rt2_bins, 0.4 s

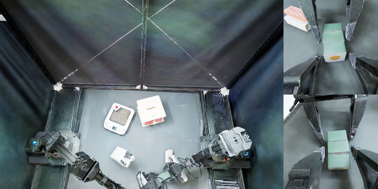R -144 -145 33, -39 74 -55, 88 47 0, 47. L -163 -112 14, 43 -76 -48, -88 -48 -2, 53. Camera -222 15 1254, 44 -1 -90, 2 -100 2

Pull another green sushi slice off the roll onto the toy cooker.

0 128 128 128 128 128 128 66 128 128 128 128 128 128 44
